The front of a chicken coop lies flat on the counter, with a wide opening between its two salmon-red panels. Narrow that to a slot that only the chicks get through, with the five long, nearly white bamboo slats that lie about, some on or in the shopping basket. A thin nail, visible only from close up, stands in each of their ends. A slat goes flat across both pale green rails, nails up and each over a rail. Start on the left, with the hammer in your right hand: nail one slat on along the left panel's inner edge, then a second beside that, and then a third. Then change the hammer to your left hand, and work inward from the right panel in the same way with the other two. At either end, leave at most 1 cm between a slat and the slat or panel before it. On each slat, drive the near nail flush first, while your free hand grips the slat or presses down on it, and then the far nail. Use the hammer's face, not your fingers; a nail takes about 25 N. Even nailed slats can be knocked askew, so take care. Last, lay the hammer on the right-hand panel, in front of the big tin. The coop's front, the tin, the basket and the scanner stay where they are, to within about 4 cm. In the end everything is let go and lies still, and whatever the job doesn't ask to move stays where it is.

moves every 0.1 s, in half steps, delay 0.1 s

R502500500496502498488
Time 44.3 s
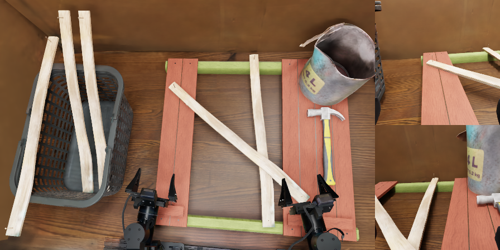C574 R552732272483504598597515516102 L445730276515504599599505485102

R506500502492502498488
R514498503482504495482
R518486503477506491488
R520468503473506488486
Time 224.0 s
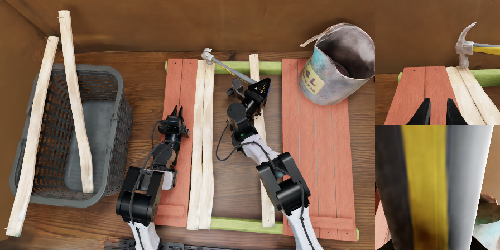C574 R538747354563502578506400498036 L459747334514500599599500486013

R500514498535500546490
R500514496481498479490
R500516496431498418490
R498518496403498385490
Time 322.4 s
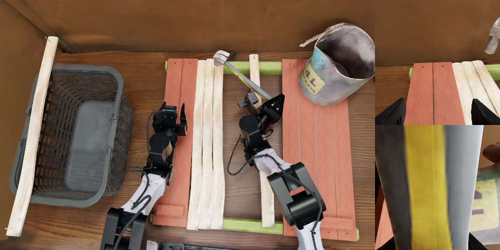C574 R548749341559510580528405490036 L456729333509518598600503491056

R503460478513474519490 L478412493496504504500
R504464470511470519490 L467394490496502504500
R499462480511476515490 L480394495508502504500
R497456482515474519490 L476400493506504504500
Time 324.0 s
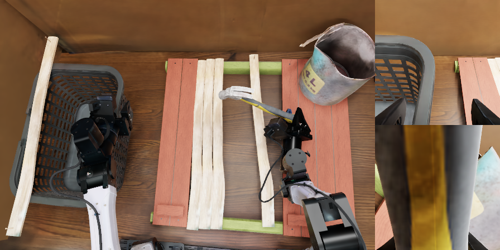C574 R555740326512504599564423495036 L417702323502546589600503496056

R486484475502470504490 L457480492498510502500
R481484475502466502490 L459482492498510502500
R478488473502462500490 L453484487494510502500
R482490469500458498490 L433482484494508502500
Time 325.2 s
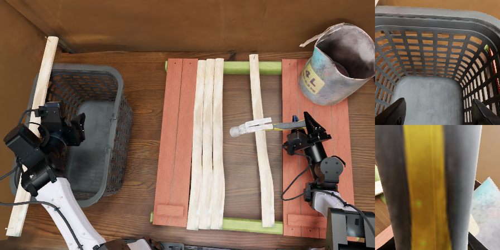C574 R556733320470499596565426519036 L385701313502558581600500497056

R480510469494468496490 L453490489500508504500
R478510469494464496490 L453490491502510504500
R478506467494460496490 L449490485500510502500
R484502469496458496490 L431490480500508502500
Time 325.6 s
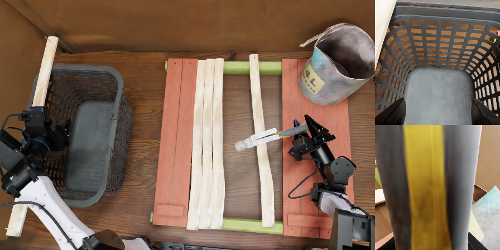C574 R556734316457500590561426529036 L374701310503562579600499498056

R482494469498454496490 L431496486500508504500
R480494469498452496490 L442496493502510504500
R480502469496456496490 L452496497504510504500
R480508473494466498490 L470494500504508504500
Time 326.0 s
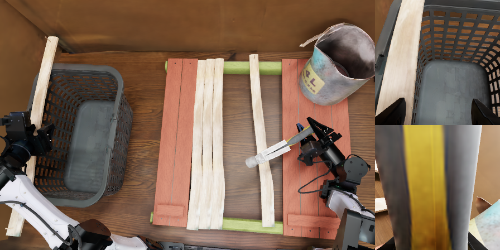C574 R557730313442498581554425537036 L362703307502564577600499498056

R481514475492468498490 L476492503504508504500
R487518479490470499490 L480492505504508502500
R493518480490474501490 L478494507506508502500
R493520482490476501490 L480498505504506500500
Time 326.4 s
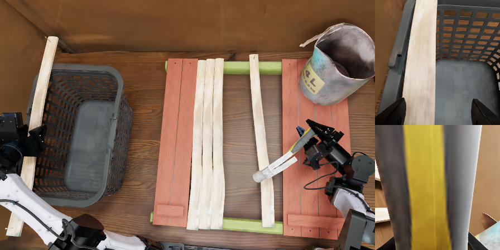C574 R556728311432497573548423543036 L357702307502564577600500497056

R491526484488478501490 L486498505504506500500
R493528488488482503490 L490496505504506500500
R495532490486484503490 L490496505504506500500
R495534490486486503490 L490496505506506498500
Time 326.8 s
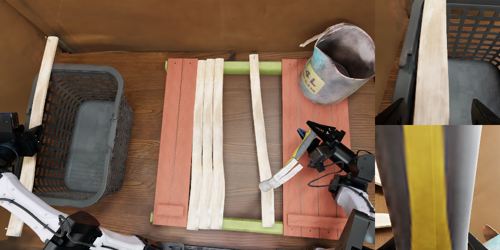C574 R555726309425497567543422545036 L354703307502564577600500497056

R497530490486486503490 L488498505504506498500
R498534492484488503490 L494498502504506498500
R498534496484492505490 L498496504504506500500
R498534498484496505490 L502494504504504500500
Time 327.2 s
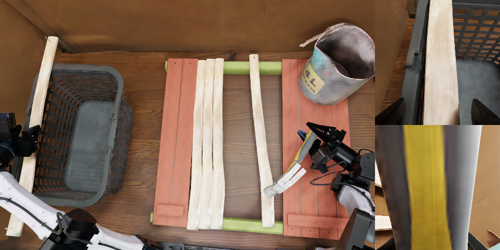C574 R555726308422498563540422548036 L352703307503564577600500497056

R498534500484498505490 L504494504504504500500
R498534500484498505490 L504494504504504498500
R498528500488498503490 L504494504504504498500
R500518500494498502490 L504496504
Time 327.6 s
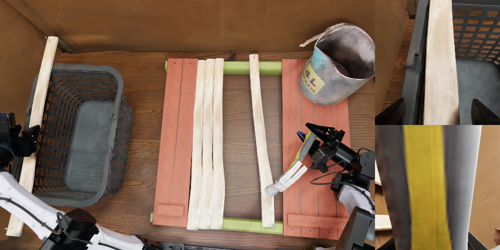C574 R555729308422500562542426552036 L353703307503563578600500496056

R498508498
R498504498
hold
hold
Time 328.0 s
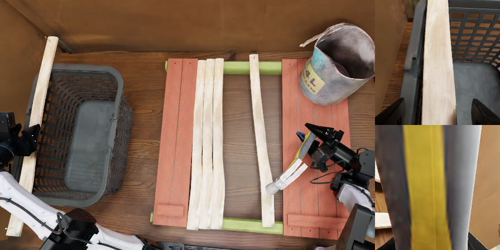C574 R555730308422500562542426553036 L353702307504562578600499495056

hold
hold
hold
hold
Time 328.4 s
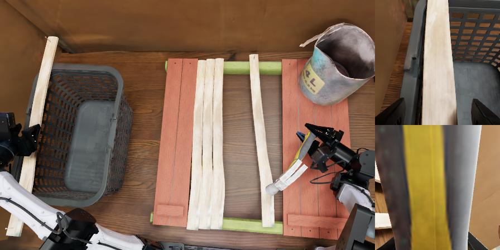C574 R555730308421500562541425552036 L353703307505562578600499495056

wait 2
L500508500
L500518500
L500528498
L506524496
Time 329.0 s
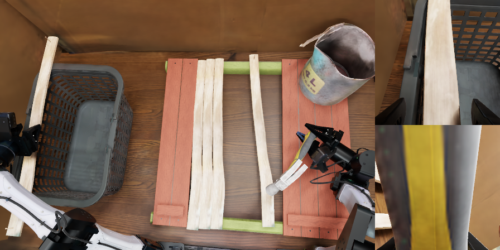C574 R555730308421500562541426553036 L352707308506563578600498495056

L508508494
L512494493504498506500
L512494493502498506500
L512500493
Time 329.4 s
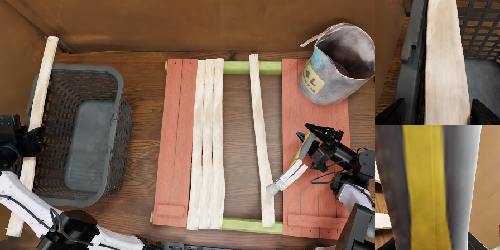C574 R555730308421500562541426553036 L352710308505562578600499495056

L512504493
L512508493
L512508493
L512508493
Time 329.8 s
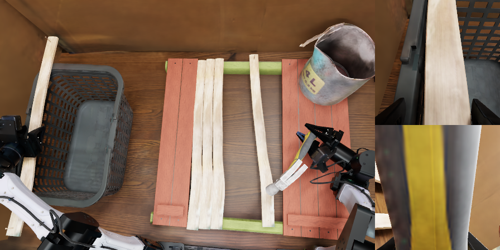C574 R555730308421500562541426553036 L352710308504561579600501495056

L512508493496498496483
L512508493496498496483
L512506495496498496492
L512506495
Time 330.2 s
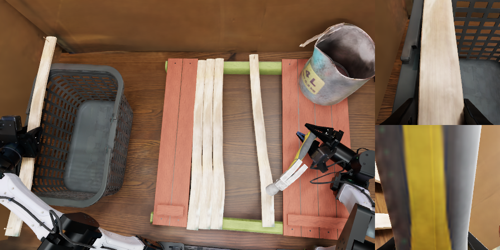C574 R555730308421500562541426553036 L352710308504561579600501495040

L512506495
L508506496
L506504496498498498460
L502504496498498498460
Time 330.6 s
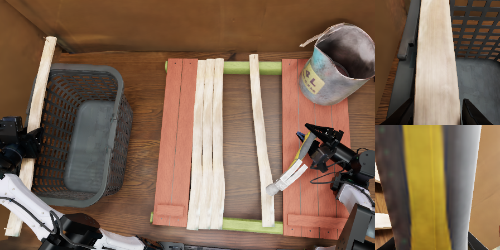C574 R555730308421500562541426553036 L353711307504561579600500495034

L502504498498498500467
L500504500498498500467
L500504498498498500467
L496502498
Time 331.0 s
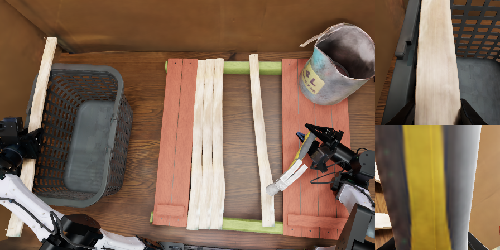C574 R555730308421500562542426553036 L353711307504561579600499495035

L496502498
L496502500
hold
L500492500
L504482500
L518462505
L531444508
L555440517500500506490
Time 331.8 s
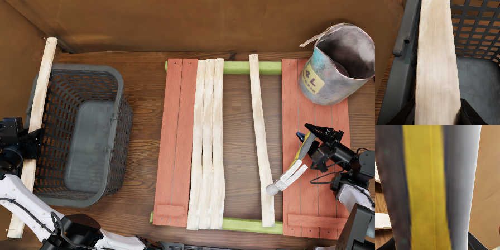C574 R555730308421500562542426553036 L355710306505563577600496497035

L577440521502502508490
L587444521504504508490
L589450519506504508490
L585452519508504508490
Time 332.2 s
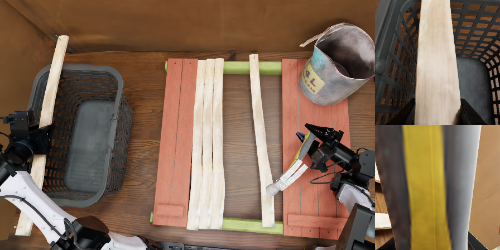C574 R555730308421500562542426553036 L367707309504567574600497497035

L591452519510504505490
L571452516510504505490
L571454514512502505490
L577454514512502505490
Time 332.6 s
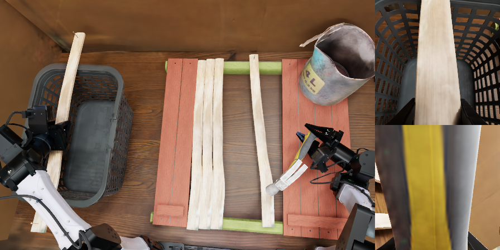C574 R555730308421500562542426553036 L379706311504568573600498497035

L593454515512504505490
L575452514512504505490
L571456512514502505490
L573460512514502505490
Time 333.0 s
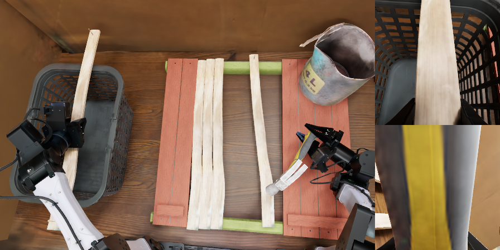C574 R555730308421500562542426553036 L392705312504568573600499496035

L589460513512502503490
L571456512514502503490
L567458510514502503490
L573464510514500503490
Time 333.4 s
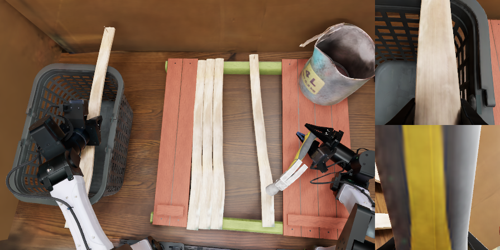C574 R555730308421500562542426553036 L404705314504568573600499496035

L587468511514502503490
L569464508514502503490
L564468506514500501490
L569474508514498503490
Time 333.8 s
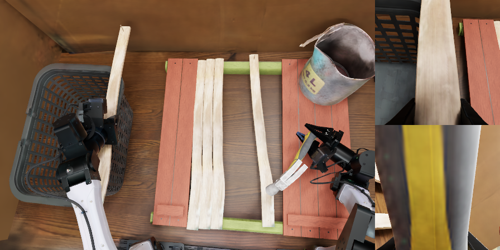C574 R555730308421500562542426553036 L416706315503568573600500495035

L585480509514500501490
L562474506514500501490
L556478507514498501490
L562484506514498501490
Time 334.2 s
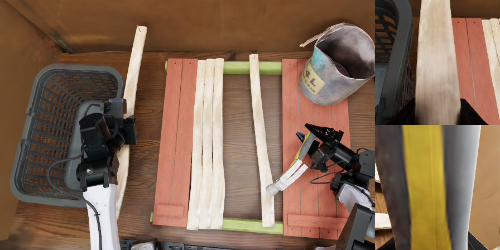C574 R555730308421500562542426553036 L428710315503568573600501494035

L578492505512500499490
L560484504512500499490
L554486507514496499490
L557490509514496499490
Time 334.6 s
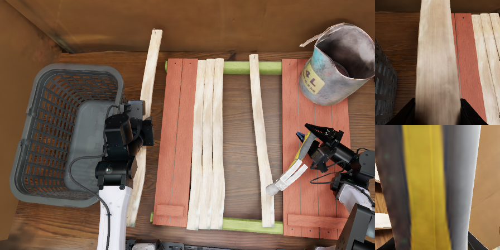C574 R555730308421500562542426553036 L440715315504568573600501494035

L572500506512498499490
L554492505512498499490
L552494507512496497490
L557498509514496497490
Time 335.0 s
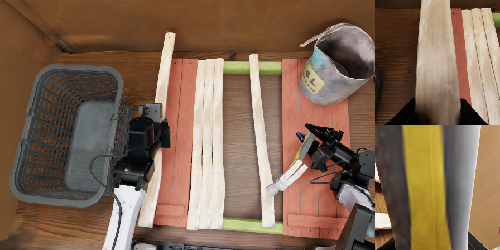C574 R555730308421500562542426553036 L450720314503568573600502494035

L571510508512498497490
L554506507508498498490
L553510509508496498490
L559518513508494498490
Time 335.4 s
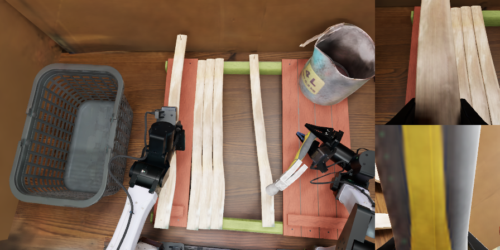C574 R555730308421500562542426553036 L460724314503567574600502494035

L573528510506496498490
L555522509506496498490
L553518509508496498490
L559520509508496498490
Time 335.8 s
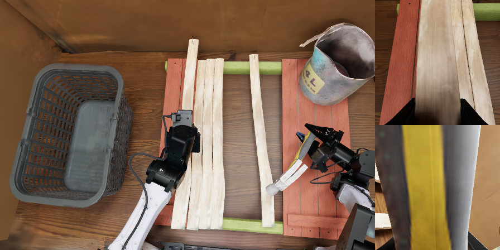C574 R555730308421500562542426553036 L470731313502567574600503495035

L572528506508496498490
L556522507506496498490
L554522507506496498490
L559520509510496497490
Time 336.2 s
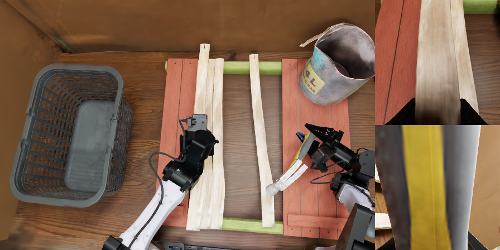C574 R555730308421500562542426553036 L479738312501567574600503495035

L572530504510496497490
L556524503506496498490
L554524503506496498490
L560522504510496495490
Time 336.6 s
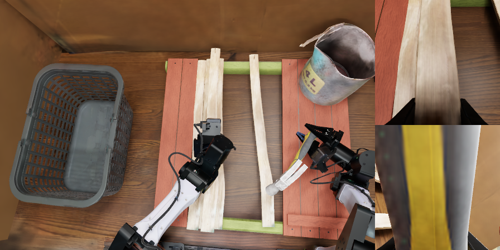C574 R555730308421500562542426553036 L489745310500567574600504496035

L574530502510496495490
L560522502508496496490
L556522505510496495490
L561516510512496493490
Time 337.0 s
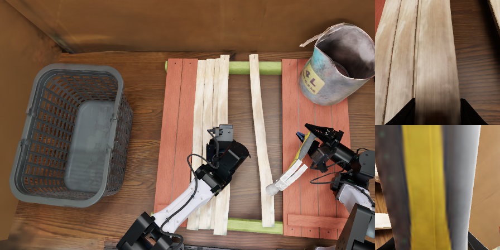C574 R555730308421500562542426553036 L498753308500567575600504496035

L565520508512496495490
L559512509510498495490
L549500517514498491490
L543490523513496489490
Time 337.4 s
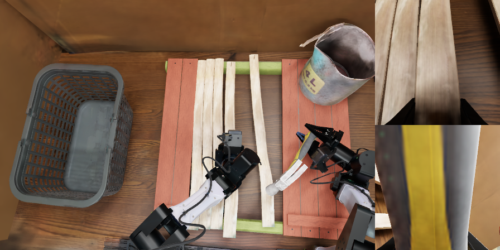C574 R555730308421500562542426553036 L504762305499567575600506496035

L537492522512498491490
L537496518510498493490
L537490518512500491490
L535488518512500493490
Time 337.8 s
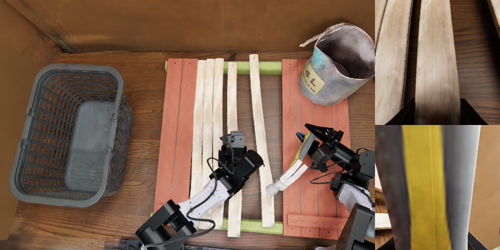C574 R555730308421500562542426553036 L506765306498566575600505498035

L531488518510500493490
L525492517510500495490
L525494519510500493490
L523492517508502494490
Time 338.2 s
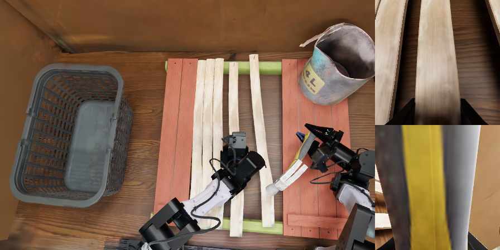C574 R555730308421500562542426553036 L507767306499564576600504498035

L519490513506502496490
L519488513506502496490
L519488513506502496490
L519488511506502496490
L517488511506502498490
